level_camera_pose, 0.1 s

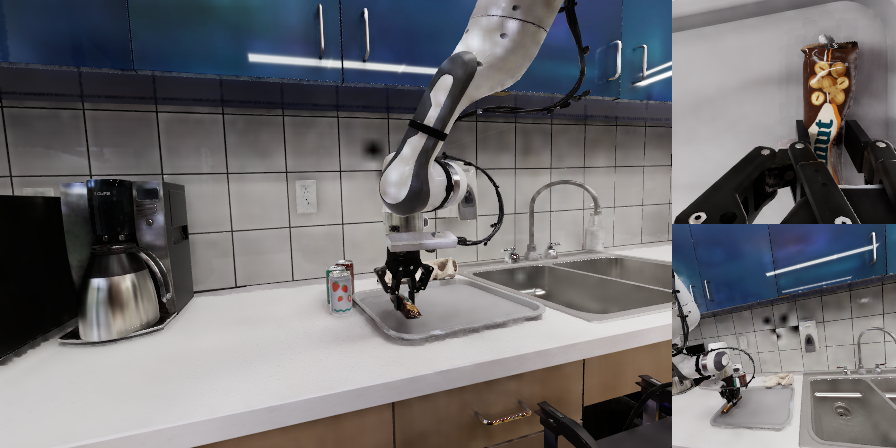R 149 239 617, 0 100 3, -99 1 -11, 32. Camera 282, 0 7 100, 100 4 0
R537560404500600503401501489032

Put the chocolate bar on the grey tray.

R537558403500600500401500489000
